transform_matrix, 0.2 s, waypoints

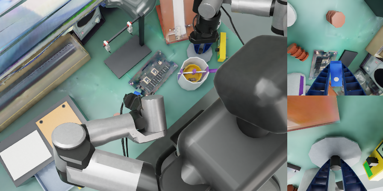R 272 -272 28, -25 19 -95, -61 -79 0, 22. L 285 117 163, 43 -3 -90, 81 45 37, 24. Camera 124 212 1202, 14 -13 -98, -67 -74 0
right matrix: 0.752 -0.611 -0.250 0.272 -0.579 -0.792 0.195 -0.272 -0.317 -0.002 -0.949 0.028; gripper: 0.022
left matrix: -0.395 0.814 0.426 0.285 0.893 0.449 -0.030 0.117 -0.215 0.369 -0.904 0.163; gripper: 0.024

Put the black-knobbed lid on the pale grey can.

right matrix: 0.753 -0.610 -0.248 0.274 -0.577 -0.793 0.198 -0.272 -0.317 -0.005 -0.948 0.061; gripper: 0.000
left matrix: -0.394 0.813 0.428 0.285 0.893 0.449 -0.030 0.117 -0.216 0.370 -0.903 0.163; gripper: 0.000
